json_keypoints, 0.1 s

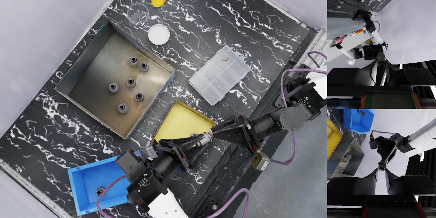R 177 51 289, 49 86 -17, -30 35 89, 26. L 204 96 291, -18 -92 -36, 82 -34 46, 28. Camera 274 166 1027, 8 -11 -99, -80 -59 0
{"right": {"points": [117.9, -51.5, 310.2, 183.4, 43.0, 269.1, 169.7, 59.1, 309.8]}, "left": {"points": [224.9, 206.1, 334.6, 223.3, 88.0, 302.4, 184.2, 104.3, 280.3]}}

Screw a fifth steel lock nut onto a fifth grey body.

{"right": {"points": [121.9, -50.1, 308.3, 180.1, 50.7, 277.6, 178.1, 55.8, 296.8]}, "left": {"points": [225.2, 206.0, 334.8, 211.9, 92.8, 296.1, 195.5, 99.6, 286.9]}}
